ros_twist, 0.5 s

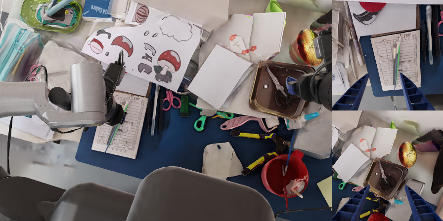R 437 -231 229, 39 17 -91, 42 -91 0, 73. L 255 221 82, 5 3 -100, -8 -100 -3, 62. Camera 118 18 1152, 17 5 -98, 26 -96 0

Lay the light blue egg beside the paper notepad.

right_twist: {linear: {x: 0.000, y: 0.000, z: 0.000}, angular: {x: 0.00, y: 0.00, z: 0.00}}
right_gripper: {position: 0.073}
left_twist: {linear: {x: -0.040, y: 0.256, z: 0.025}, angular: {x: 0.09, y: -0.67, z: 0.65}}
left_gripper: {position: 0.062}
